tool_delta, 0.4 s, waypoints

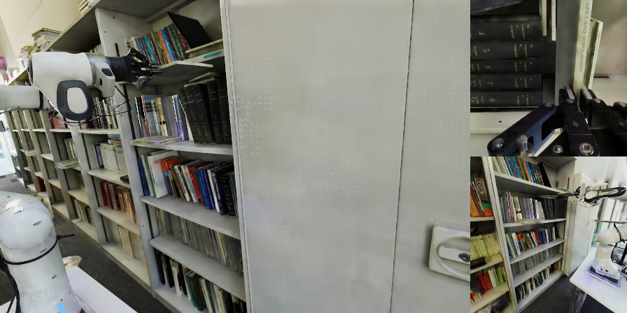R -256 -139 845, 74 -3 68, -4 -100 -1, 11. Camera 621, -2 22 97, 100 9 0

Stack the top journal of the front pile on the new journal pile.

R420619521501503503489
